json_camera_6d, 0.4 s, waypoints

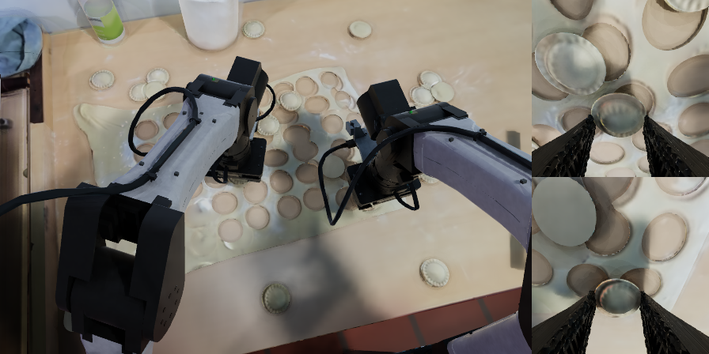R 182 31 715, -1 34 94, 96 -27 11, 47. L -52 -7 738, 0 35 94, 99 11 -5, 50. Camera 696, 0 -38 -92
{"right": {"position": [0.182, 0.031, 0.715], "rotation": [-0.288, -0.902, 0.323, 0.957, -0.267, 0.110], "gripper": 0.047}, "left": {"position": [-0.052, -0.007, 0.738], "rotation": [0.124, -0.930, 0.347, 0.992, 0.115, -0.047], "gripper": 0.050}}

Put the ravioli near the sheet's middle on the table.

{"right": {"position": [0.181, 0.025, 0.708], "rotation": [-0.288, -0.906, 0.310, 0.958, -0.267, 0.109], "gripper": 0.044}, "left": {"position": [-0.050, -0.017, 0.724], "rotation": [0.129, -0.942, 0.311, 0.992, 0.117, -0.056], "gripper": 0.048}}
